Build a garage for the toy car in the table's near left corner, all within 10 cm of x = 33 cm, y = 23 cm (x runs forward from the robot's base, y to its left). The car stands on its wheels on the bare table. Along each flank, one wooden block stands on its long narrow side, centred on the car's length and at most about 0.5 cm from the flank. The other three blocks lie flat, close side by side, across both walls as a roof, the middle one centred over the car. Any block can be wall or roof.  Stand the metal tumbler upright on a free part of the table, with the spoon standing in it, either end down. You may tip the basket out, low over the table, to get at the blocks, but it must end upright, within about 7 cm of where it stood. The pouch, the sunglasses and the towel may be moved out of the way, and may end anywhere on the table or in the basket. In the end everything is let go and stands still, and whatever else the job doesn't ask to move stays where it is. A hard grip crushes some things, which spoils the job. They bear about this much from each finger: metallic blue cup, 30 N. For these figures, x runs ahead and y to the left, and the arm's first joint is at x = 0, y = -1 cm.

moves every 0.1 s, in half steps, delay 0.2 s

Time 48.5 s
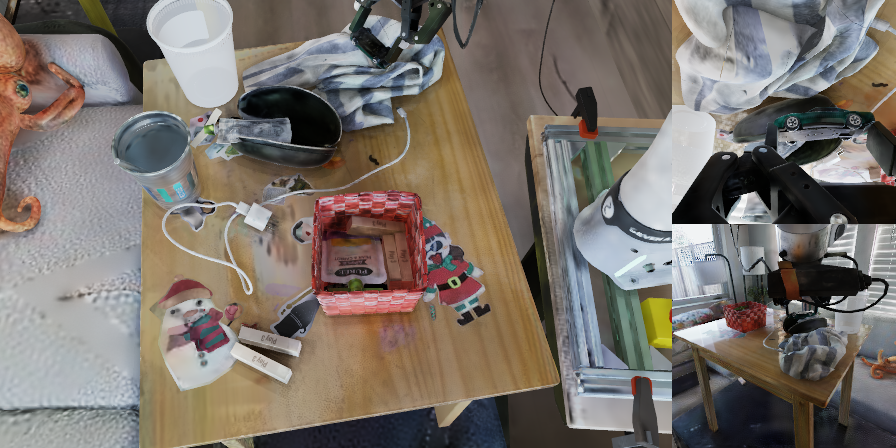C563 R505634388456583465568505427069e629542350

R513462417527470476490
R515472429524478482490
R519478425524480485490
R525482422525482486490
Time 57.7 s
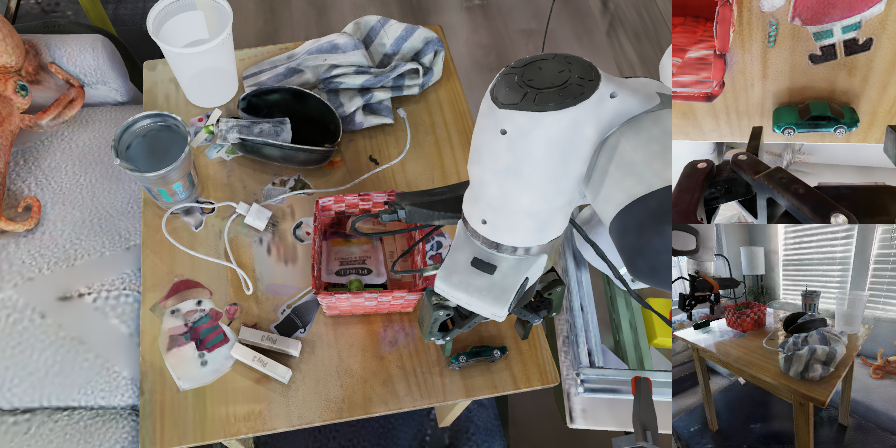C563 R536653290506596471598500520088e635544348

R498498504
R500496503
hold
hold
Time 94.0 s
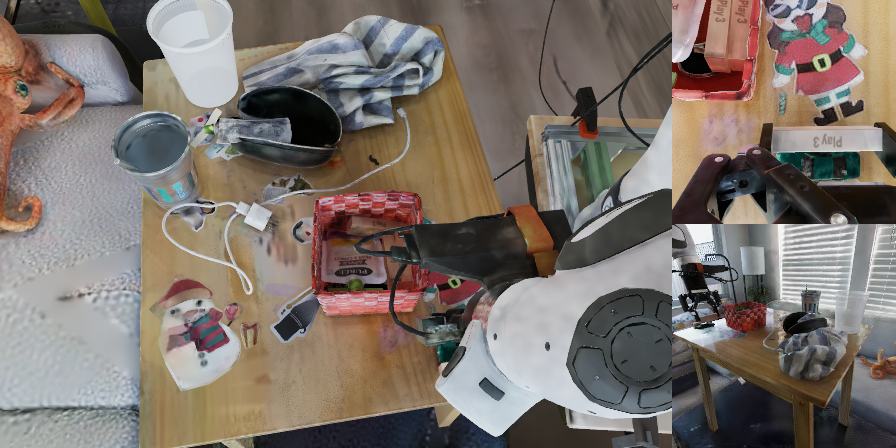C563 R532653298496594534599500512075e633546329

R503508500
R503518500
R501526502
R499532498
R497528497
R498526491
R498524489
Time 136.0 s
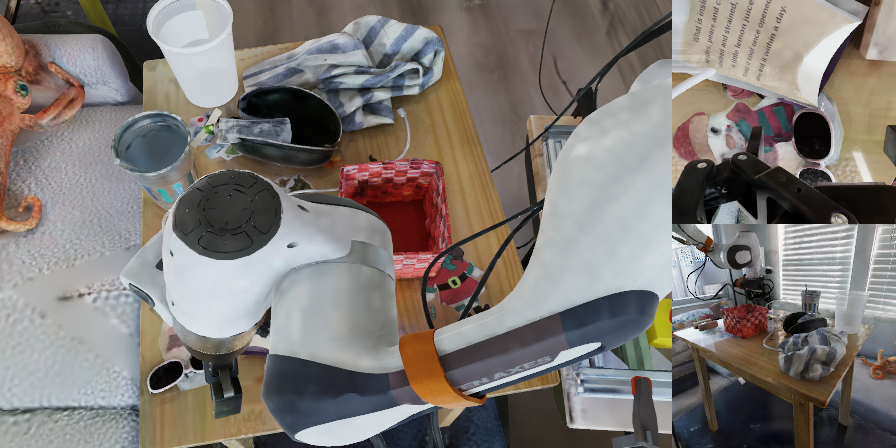C563 R456658286477597494527500404088e584560307

R531434499505476493500
R544446496508454491500
R554466498511434488500
R558480500511424488500
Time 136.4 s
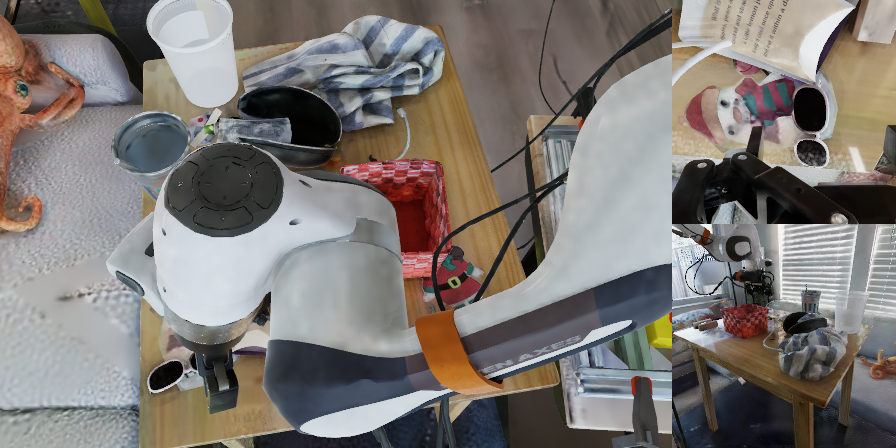C563 R457650286476597494533502406088e586557309

R562492499512420487500
R565500496512418487500
R565504496512416487500
R565506499514416488500
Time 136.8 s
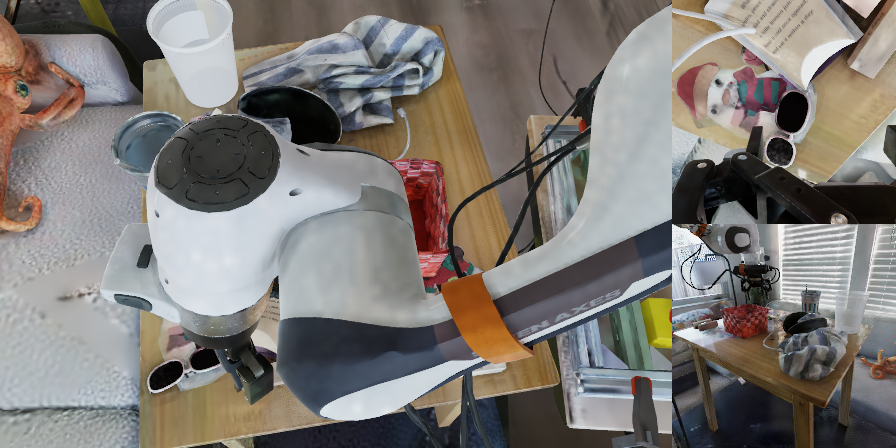C563 R462646285482598492565506424088e587553315

R565506499512416490500
R565506502512416490500
R565508502512416487500e511486525
R564510503512416487500e511488522
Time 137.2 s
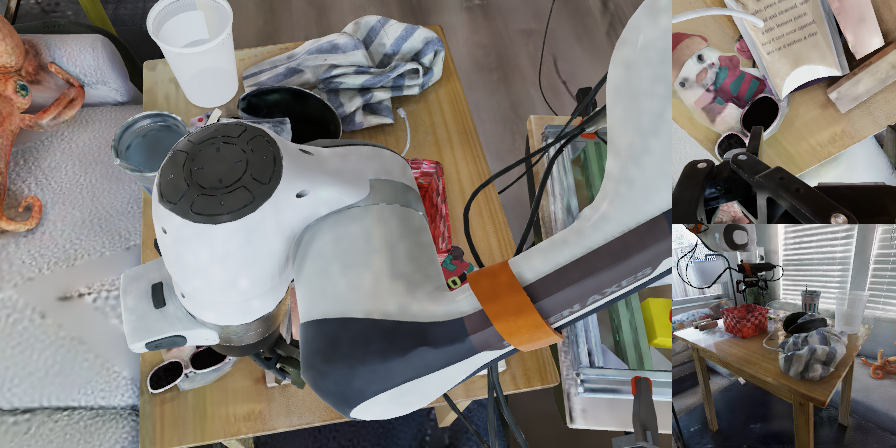C563 R469646284489599493590507458088e588551319

R562512502514416488500
R562516502515416490500
R551536501511440491500
R537552503506464492500
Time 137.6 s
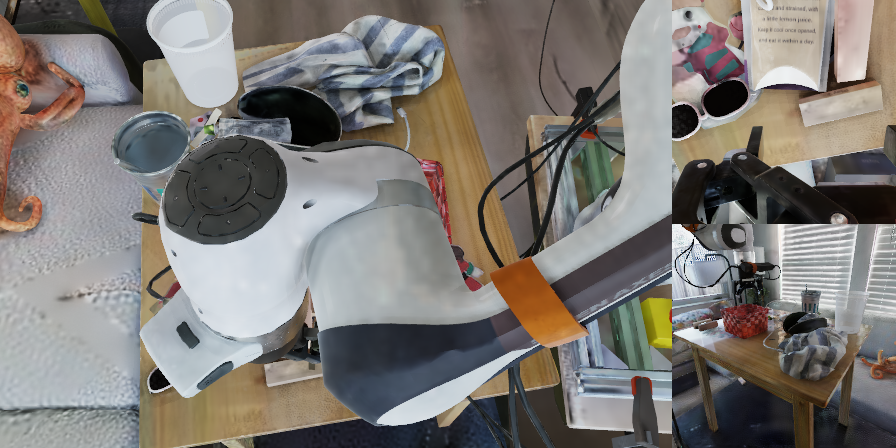C563 R476647284496600497600504499088e589550321

R525558507503482495500
R512558508503492497500
R504552505
R501546502
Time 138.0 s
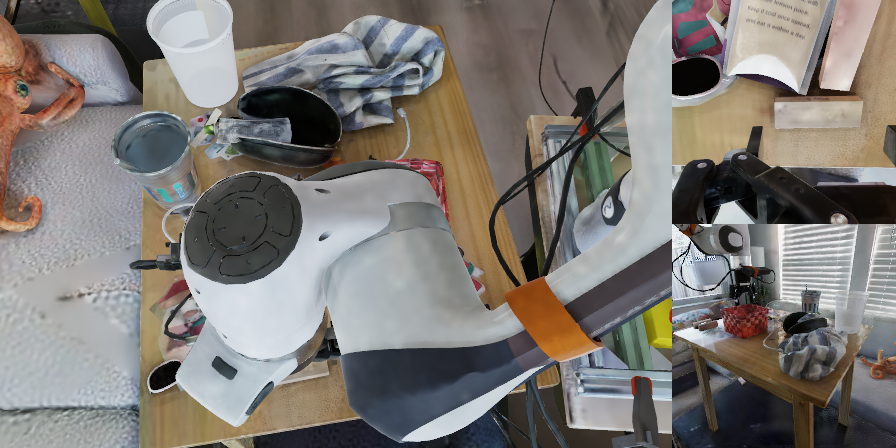C563 R482653284500600499598500520088e589550321

R500534500
R498526501
R497518500
R497514500
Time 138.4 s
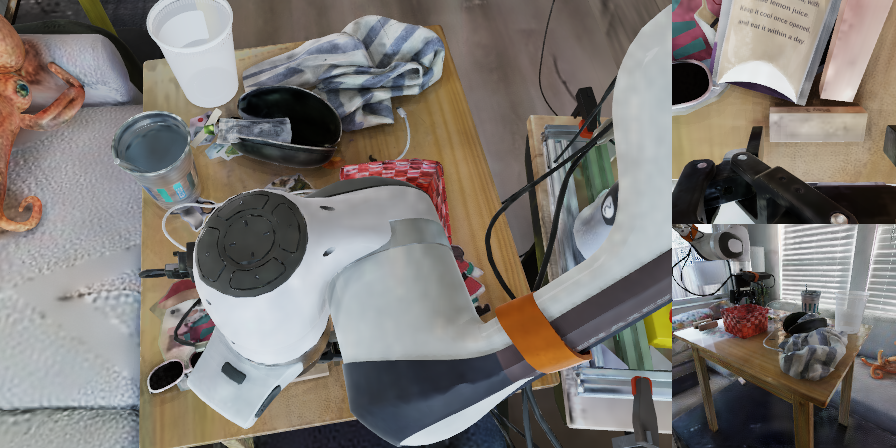C563 R482657284500600500598500520088e589551320

R499512498
R499512498
R500512500
R500510500
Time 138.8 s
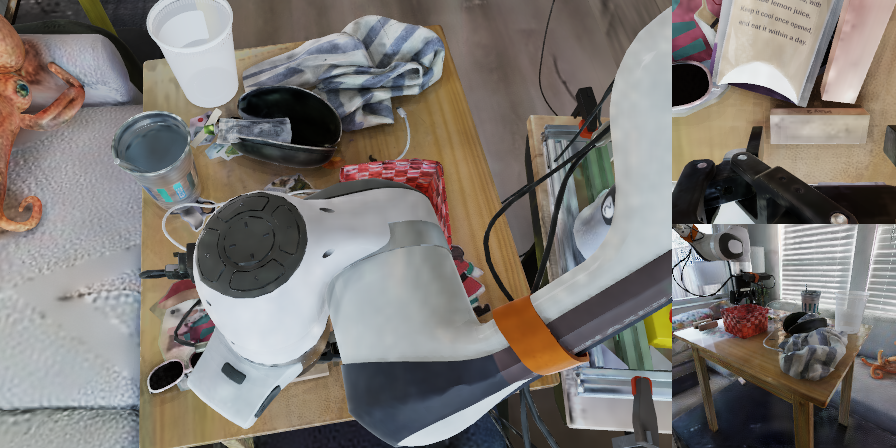C563 R482658284500600500598500520088e589551319

R500506500
hold
hold
hold
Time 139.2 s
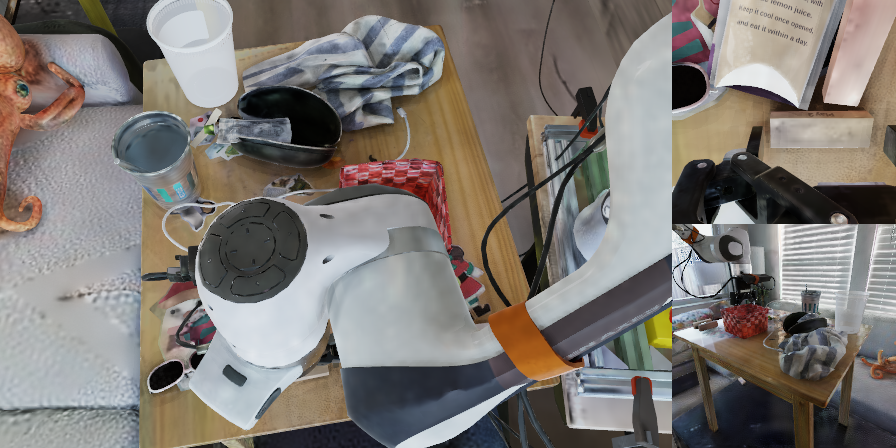C563 R482659284500600500598500520088e588551319

hold
R500504500
R500510500
R500510500
R500514500
R500518500
R500516500
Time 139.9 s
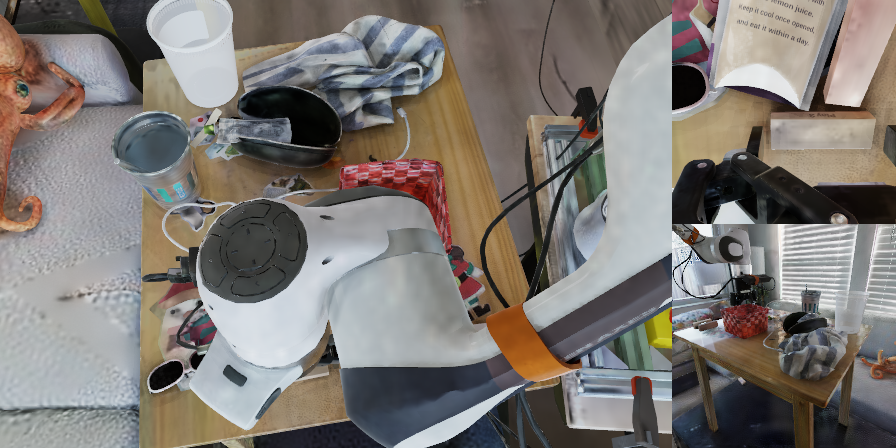C563 R482660284500600500598500520088e588551318

R498512501
R498506501
hold
hold
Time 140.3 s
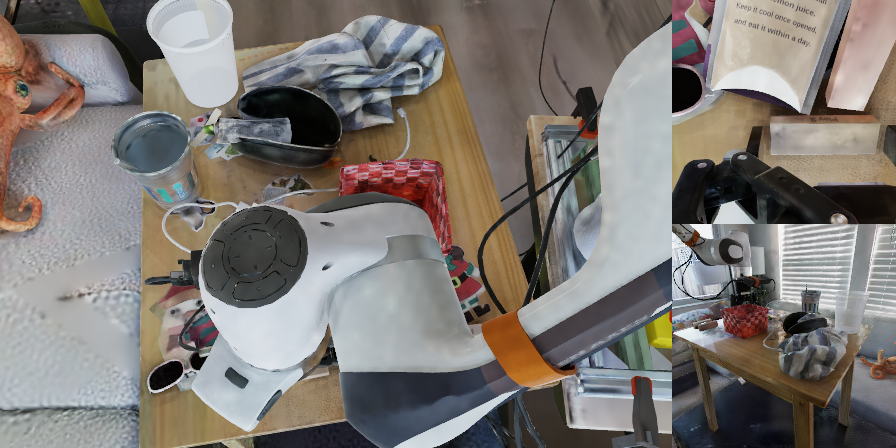C563 R482662284500600500598500520088e588552317

hold
R500500500500500500460
R500500500500500500460
R500500500500500500460
R500500500500500500460
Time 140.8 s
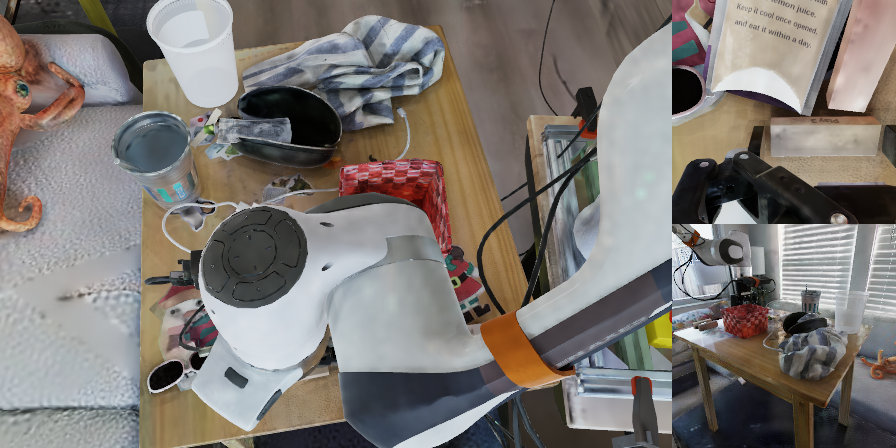C563 R482662284500600500598500520082e588552317

R502502499500500500460
R500502500500500500460
R500502500500500500460
hold
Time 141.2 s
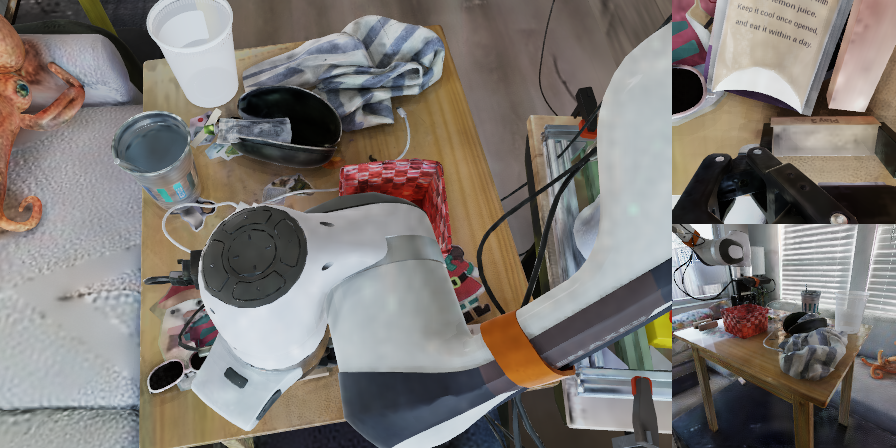C563 R481662284500600500598500520074e588552317

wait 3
R500476500
R500450500
R517416501500488500490
R536384505500476500490
R581394511500450497490
R619416515499428496490
